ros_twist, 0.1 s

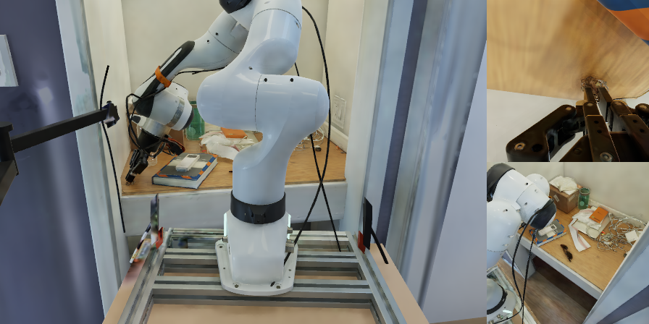R 395 419 22, -23 48 -85, -90 -43 0, 11. Camera -694 19 506, 93 2 -36, 2 -100 0

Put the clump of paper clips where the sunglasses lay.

twist: {linear: {x: -0.012, y: -0.011, z: 0.155}, angular: {x: 0.00, y: 0.00, z: 0.00}}
gripper: {position: 0.000}
